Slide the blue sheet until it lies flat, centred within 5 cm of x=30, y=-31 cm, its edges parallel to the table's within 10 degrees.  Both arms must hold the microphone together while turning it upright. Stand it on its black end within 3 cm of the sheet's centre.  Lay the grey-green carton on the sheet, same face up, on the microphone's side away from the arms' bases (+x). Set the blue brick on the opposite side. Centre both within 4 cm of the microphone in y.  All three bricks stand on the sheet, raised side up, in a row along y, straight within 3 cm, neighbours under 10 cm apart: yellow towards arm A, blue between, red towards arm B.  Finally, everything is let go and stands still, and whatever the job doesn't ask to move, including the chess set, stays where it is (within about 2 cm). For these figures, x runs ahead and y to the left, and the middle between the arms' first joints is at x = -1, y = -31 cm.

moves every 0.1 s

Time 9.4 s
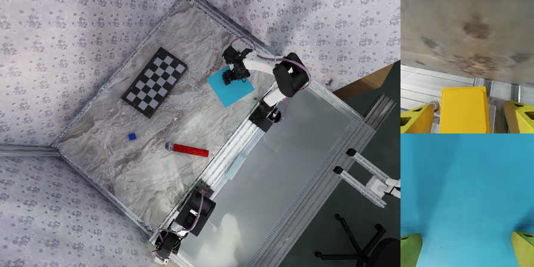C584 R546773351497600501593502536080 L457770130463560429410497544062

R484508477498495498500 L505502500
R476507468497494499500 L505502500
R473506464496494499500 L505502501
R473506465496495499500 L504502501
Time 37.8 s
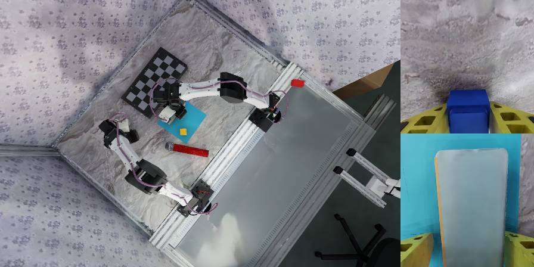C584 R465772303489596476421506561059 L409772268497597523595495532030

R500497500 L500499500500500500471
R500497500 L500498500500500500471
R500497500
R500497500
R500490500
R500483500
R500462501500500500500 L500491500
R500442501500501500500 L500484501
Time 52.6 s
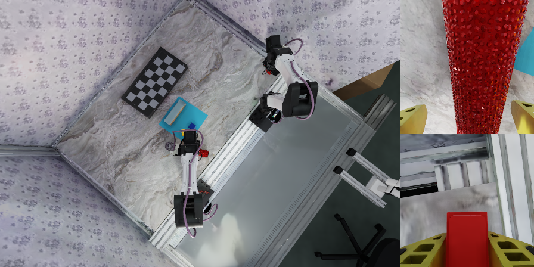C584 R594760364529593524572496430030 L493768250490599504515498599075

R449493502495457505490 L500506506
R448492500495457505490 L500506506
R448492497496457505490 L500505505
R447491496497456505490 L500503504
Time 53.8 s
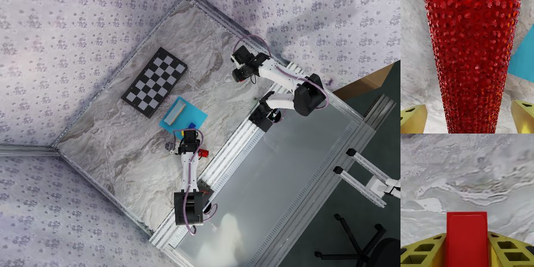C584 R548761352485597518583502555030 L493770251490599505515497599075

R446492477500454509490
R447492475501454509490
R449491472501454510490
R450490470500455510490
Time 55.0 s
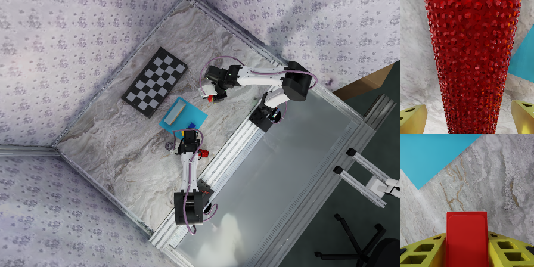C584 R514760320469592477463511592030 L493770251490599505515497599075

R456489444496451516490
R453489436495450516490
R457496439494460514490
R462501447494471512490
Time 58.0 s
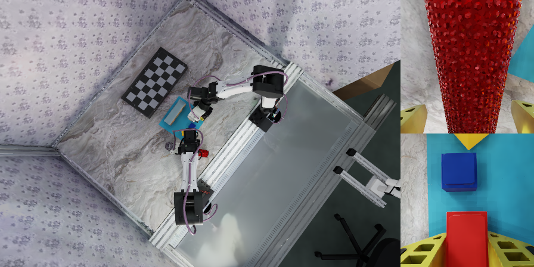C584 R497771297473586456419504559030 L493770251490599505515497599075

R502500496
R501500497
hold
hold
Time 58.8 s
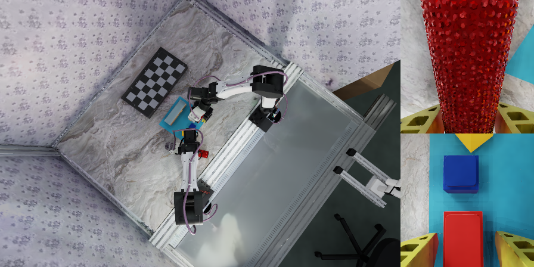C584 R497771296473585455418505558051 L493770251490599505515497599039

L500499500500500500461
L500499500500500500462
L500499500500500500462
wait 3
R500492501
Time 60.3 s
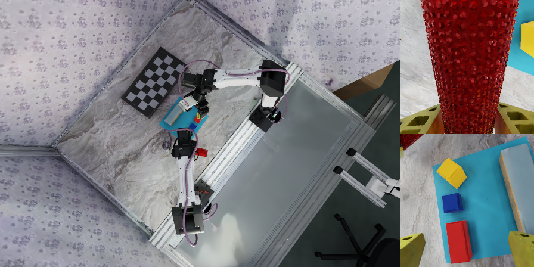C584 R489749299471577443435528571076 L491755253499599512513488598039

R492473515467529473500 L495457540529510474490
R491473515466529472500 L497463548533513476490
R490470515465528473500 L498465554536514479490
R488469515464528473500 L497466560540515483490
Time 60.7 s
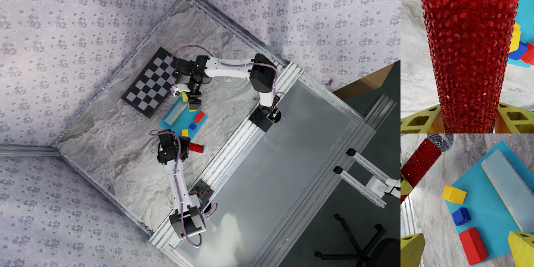C584 R483741304470565430466561571076 L488748260522592531512466593039

R488468515464527472500 L494465565543516485490
R487468516463526472500 L490461568547516488490
R487468516463525472500 L489458569550516491490
R487469516465523473500 L487455569552516494490
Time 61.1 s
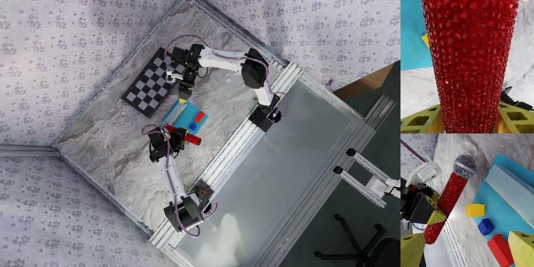C584 R476732310464549420499585552076 L485745273538575553513438578039

R487469517467520475500 L487452569554516496490
R490473514474515481500 L486451565551515498490
R493478511481510486500 L486450562549515501490
R499486507488506490500 L487451552541512502490
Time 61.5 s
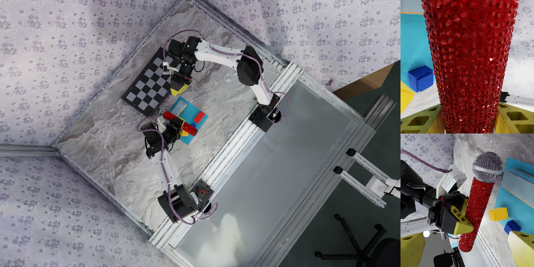C584 R471726314459538417518592534076 L483743286547556569514419556039

R501491504492504493500 L488452545534510504490
R504495504494503494500 L491457532527507504490
R503496504495502496500 L493462523523506504490
R503496504496502497500 L495468517519505503490
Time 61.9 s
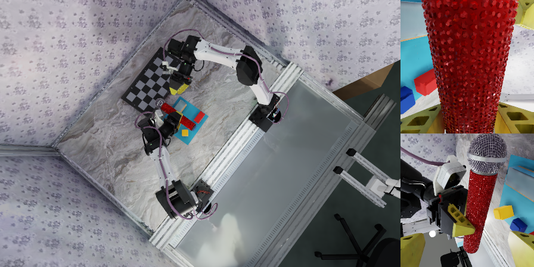C584 R470724313460536416521593530076 L480738293549545574516411543038

R502497505496502497500 L496471515517505503490
R502497505497502497500 L495472515517504503490
R502497505497502497500 L495472514516504503490
R502497505497502498500 L495472514516504503490
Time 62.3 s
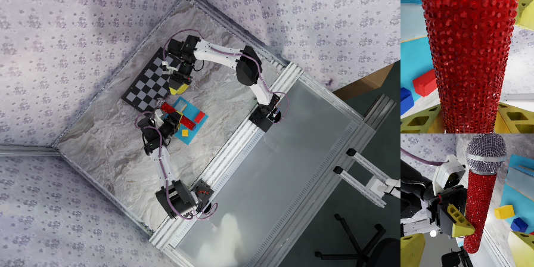C584 R470724313460536416522593529076 L480738293549544575517411542038

R502497505497502498500 L496473514516504503490
R502497505497502498500 L496473514516504503490
R502497505497502498500 L496473514516504502490
R502497505497502498500 L496473513515504502490
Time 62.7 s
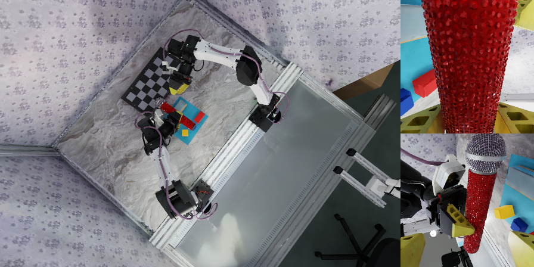C584 R470724313460536416522593529076 L480738294549544575517411542038

R502497505497502498500 L496473513515504502490
R502497504497502498500 L496473513515504502490
R502498503498501498500 L496473513515504502490
L496473513515504502490
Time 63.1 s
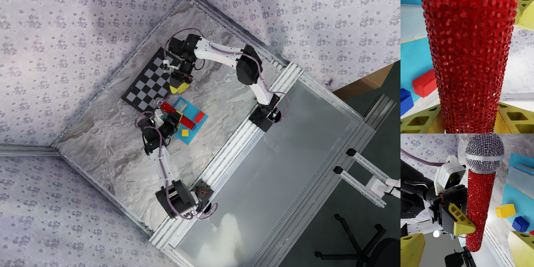C584 R471723315459535416524593527076 L480738294549544575517411541038

L496473513515504502490
L496473513515504502490
L496475512514504503490
L496480510512503503490
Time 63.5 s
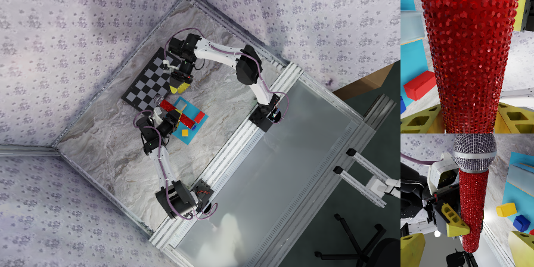C584 R471723315459535416525593526076 L480734295551539577518408535038

L497487507509502503490
L498492505506502502490
L498493504506501502490
L498494504505501503490
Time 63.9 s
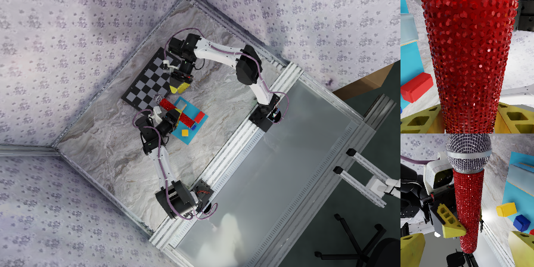C584 R471723315459535416525593526076 L480732296551537577518407533038

L498495504505501503490
L498495504505501503490
L498495504505501503490
R498502497 L499497502502500501490
R496503493500501501500 L500500500500500500490
R492508484
R489512476500503501500
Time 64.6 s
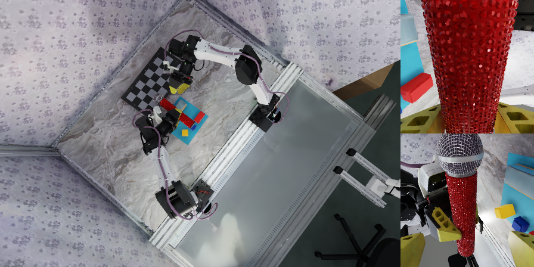C584 R470728314459534416528593524076 L480732296551537577518407533038

R484509466502503502500
R480500462504503506500
R477492467505503509500
R477492473506504509500
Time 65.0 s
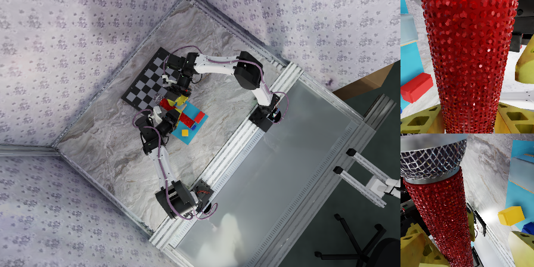C584 R468734301461533414531593522076 L480732296551537577518407533038

R479493482506504508500
R483494486506504507500
R487491491506504507500
R490492493506504506500
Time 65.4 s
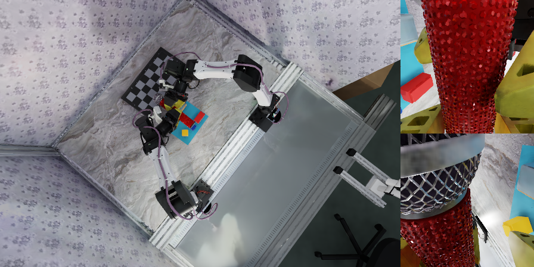C584 R464735297459533415530593522076 L480732296551537577518407533038

R493490496506503506500
R495488497506503506500
R496488498505502506500
R497488497505502506500
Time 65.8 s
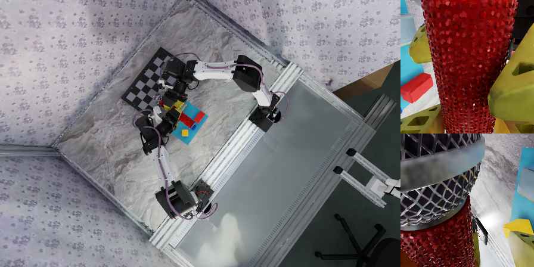C584 R463736297459533415530593522076 L480732296551537577518407533038

R497488497505502506500
R497488497505502506500
R498488498505502506460
R499488499505502505460
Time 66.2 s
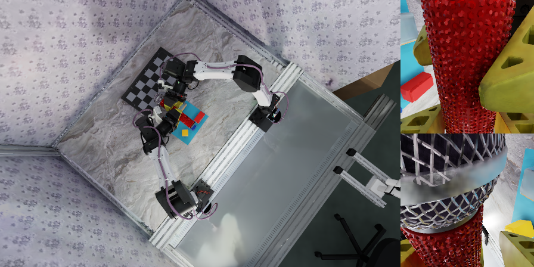C584 R463735296458532415529593521058 L480733296552537577517407533038

R500489500506502504460
R501494502506503502462 L498495502
R501494502506503502462 L498495502
R501494502506503503462 L498495502
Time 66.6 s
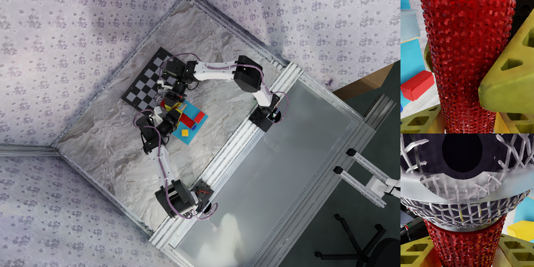C584 R463734296458532415527594522038 L480733296552538576517408535038

R501494502506503502490 L498495502
R501494502506503502490 L498495502
R501494502505503502490 L498495502
R501494502506503502490 L498495502
R501494502506503502490 L498495502
R501494502506503502490 L498496502
R501494502506503502490 L498496502
R501494502506503502490 L498496501
R501495501505502502490 L498496501
R501496501504502502490 L498498501
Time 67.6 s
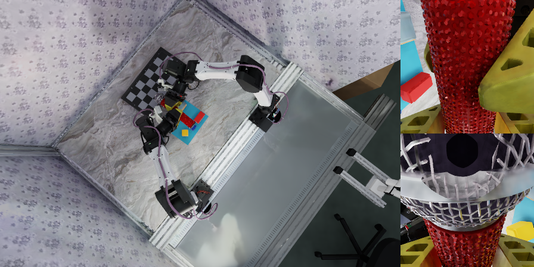C584 R463733296457534417527593524038 L480732296553536577518407531038

L498499500
L498500499
L497501499498498500490
L497501500498498500490
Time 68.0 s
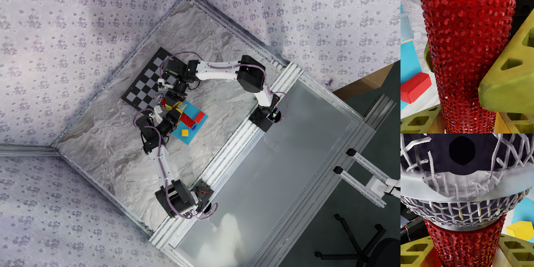C584 R463732296456535417527593525038 L481732296554535577518406530038

L497501500498497500490
L497501500497497500490
L496501500497497500490
L497501499497497500490
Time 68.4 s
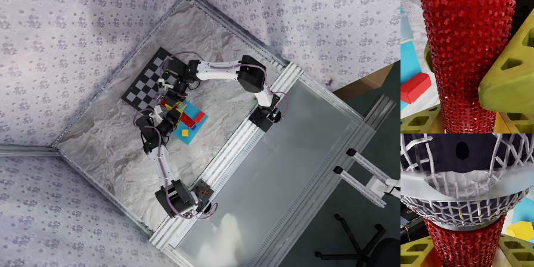C584 R463732297456535418527593525038 L481732296554535577518406530038

R499500500502499502490 L497502500499497502506
R499500500503499504490 L497502500500498503500
R499499501507499508490 L497503500504498507500
R499499501510499512490 L497505500507499510500
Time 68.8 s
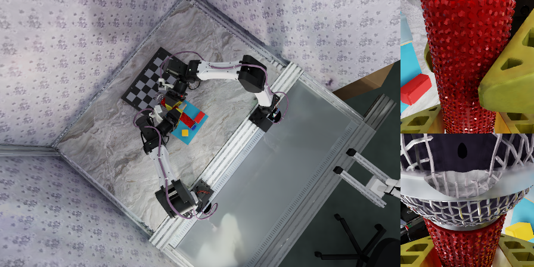C584 R463732297454536419525593527038 L481732296553534577521406527039

R499500500514498516490 L498507500511499515500
R499499498516497519490 L498508499514500518500
R500499497517497521490 L498509498515500520500
R500499498518497522490 L499509499516501521500
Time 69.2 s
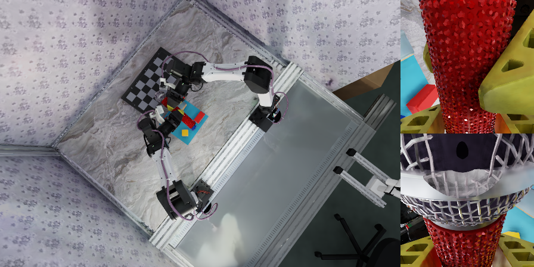C584 R464732297448540424511591540038 L481735297551531580535407514039

R500499498519496522490 L498509499516500522500
R498499497519496523490 L496509500516499523500
R499499497519496523490 L496509500515498523500
R500499497520496523490 L496509500515498523500
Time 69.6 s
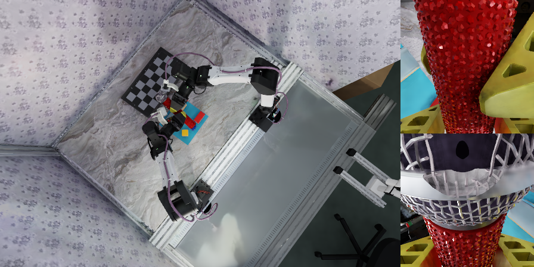C584 R464732297442541429496585553038 L481737297548527583550413500039

R500500497520496523490 L495509500515498523500
R499500496520496523490 L494508500515497524500
R500500496520496523490 L494508500515497524500
R500500496520497523490 L494508500515496524500
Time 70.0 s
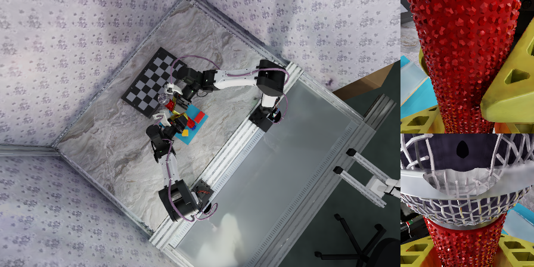C584 R466731295435540435476570567038 L481741297544523587567428485039

R501500496520497523490 L494507500515496524500
R501500496520497523490 L494506500515496524500
R501500496520497523490 L494506501515495524500
R501501496521498523490 L494506501515495524500
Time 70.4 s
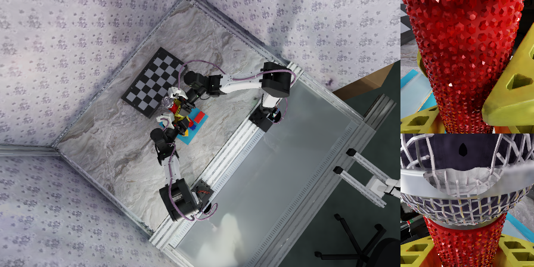C584 R468731293428535440462552576038 L480743297541519589580446475039

R502502496521498523490 L494506501515495524500
R502502496521498523490 L494506501515495524500
R503504496520499523490 L494506501515495524500
R503506496520499522490 L495507501515495523500
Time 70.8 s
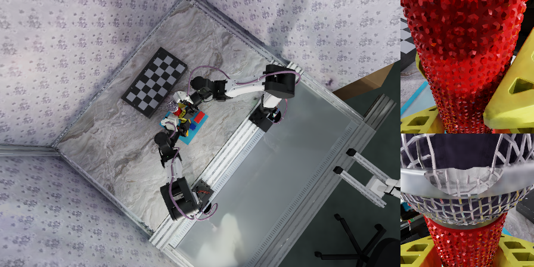C584 R470731291422528444451530582038 L480744297537514592590469468038

R504508496520499521490 L495509501515495522500
R503508496519500520490 L495508501514495521500
R501513498515500515490 L495512501511495516500
R498516500510500510490 L495514500507494510500
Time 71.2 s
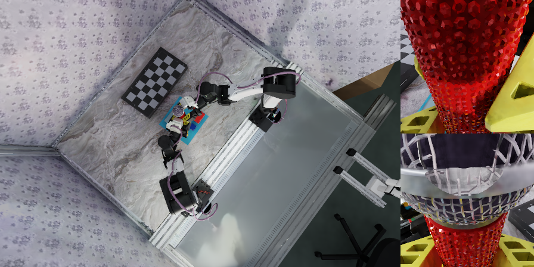C584 R472732290418522447447509585038 L480747298536509593593490465038

R496516501507500505490 L495514500504494505500
R495518501504500502490 L496516498501494502500
R495519501 L496517498500495501500
R495520501 L497518497499495500500
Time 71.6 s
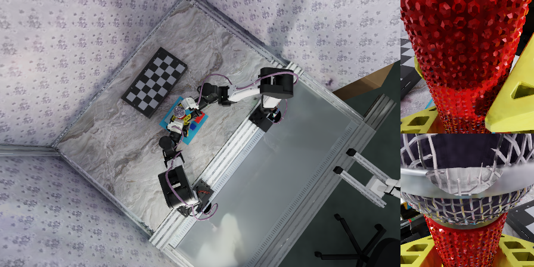C584 R472735290418521447447504585038 L479749298536507593593494465038

R495519501 L497516497498495500500
R495518500 L497516497498495499500
R496519500 L497517497498495499500
R495519501 L497517497498495499500
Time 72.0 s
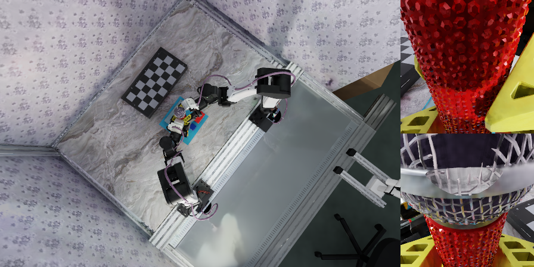C584 R472737290418521447447503585038 L479751299536507593593495465038

R496518500 L497516496498494499500
R496516500 L497515496498494499500
R496515500 L498513496498495499500
R496514501 L498512496498495499500
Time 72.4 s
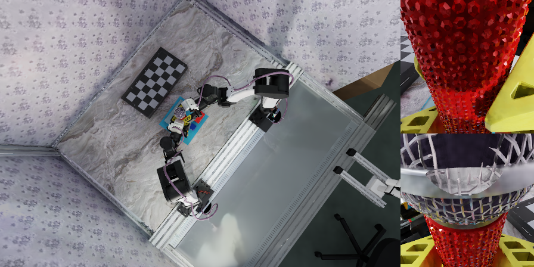C584 R472738290418521447447503585038 L479752299535507593593495465038

R496513501 L498511496497495499500
R496513501 L498511496497495499500
R496513500 L498511496497495499500
R496513500 L498511496497495499500
R496512501 L498511496497495498500
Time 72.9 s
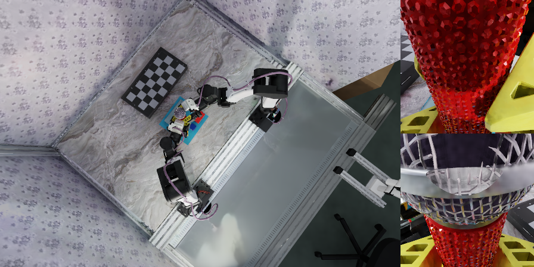C584 R472738289418521447446503584038 L478752298535507594594496466038

R496512502 L499510497498496498500
R497511503 L498508498498496498500
R497510502 L498508499497496498500
R497510502 L498508499497496498500
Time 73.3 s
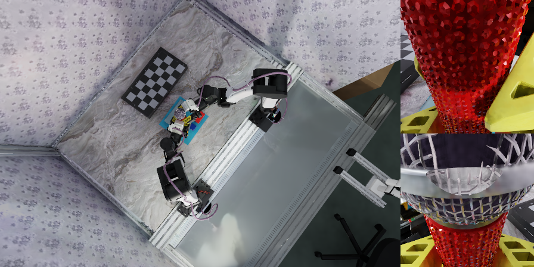C584 R472739289418521446446503584038 L478753298534507594594496466038

R497510502 L498508499497496498500
R497510503 L497508499497496498500
R497510503 L497508499497496498500
R497510502 L497508499497496498500
R497510502 L498507499497496498500
R497510502 L498508499497496498500
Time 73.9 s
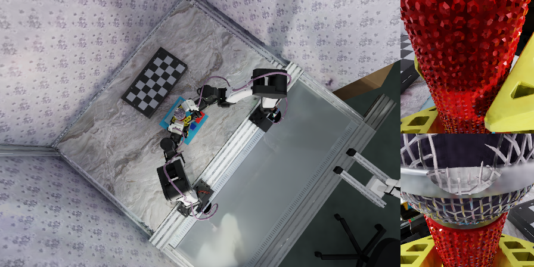C584 R472739289418520446445502584038 L478753298534507594594496466038

R497511503 L497509499497496498500
R497512503 L497510499497497498500
R497513503500502498490 L498511499497497498500
R498514503500502497490 L498512499497497497500
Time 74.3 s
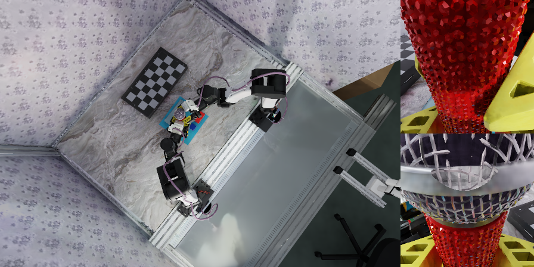C584 R472739289418519446445502584038 L478753298533506594595497467038

R498515503500502497490 L499513499496497497500
R499515503500502496490 L499513499496498497500
R499515503500502496490 L500513499495498497500
R499515503500502495490 L500512499495498497500
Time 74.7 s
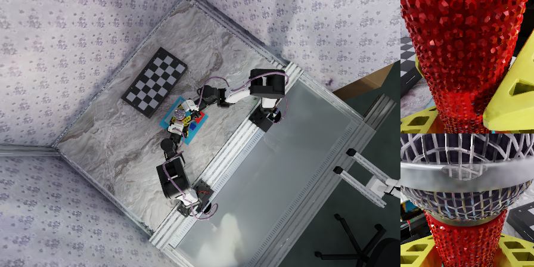C584 R472739289418518446445501584038 L478753298532505595595498468038

R499515502500502495490 L500513498494498497500
R500515502500502495490 L500513498495498497500
R499515503500502495490 L500513498495498497500
R499515503500502495490 L500513498495498497500
R499515503500502495490 L500513498494498497500
R499515503500502495490 L500513498494498497500
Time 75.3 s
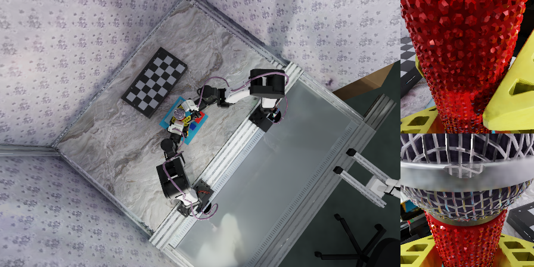C584 R471739289418518446445501584038 L477753298532505595595498468038

R499515503500502495490 L500513498494498497500
R500515503500502495490 L500512498494498497500
R500515503500502495490 L500513498494498497500
R500515503500502495490 L500513498494498497500
R500515502500502495490 L500512498494498497500
R500515502500502495490 L500512498494498497500
R500515502500502495490 L500513498494498497500
R499515503500502495490 L500513498494498497500
R499515503500502495490 L500513498494498497500
R500515503500502495490 L500512498494498497500
R500515503500502495490 L500512498494498497500
R500515503500502495490 L500512498494498497500
R500515503500502495490 L500512498494498497500
R500515503500502495490 L500512498494498497500
R500515503500502495490 L500512498495499497500
R500515502500502495490 L500512498495499497500
R500515502500502495490 L500512498495499497526
R500515502500502494490 L500512498495499497526
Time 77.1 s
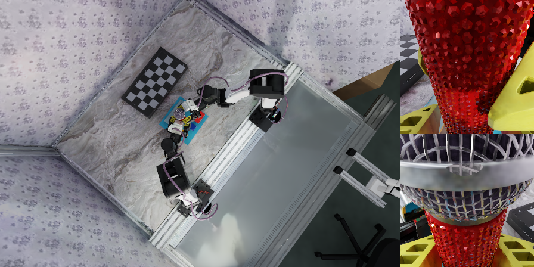C584 R471739289418518446445501584038 L477754298530506595595495470056

R500515503500502494490 L501510498496500499515
R500515503500502494490 L503505498
R500515503500502494490 L503500498500503502500
R500515503500502494490 L504499499501503502500
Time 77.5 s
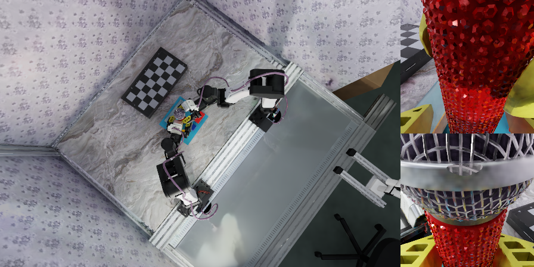C584 R471739289418518446445501584038 L477757298528510595596492472063

R500515503500502494525 L504498499501503502500
R500515503500502494525 L503496499502503502500
R500514502500501495522 L504496499502503502500
L503496499503503502500
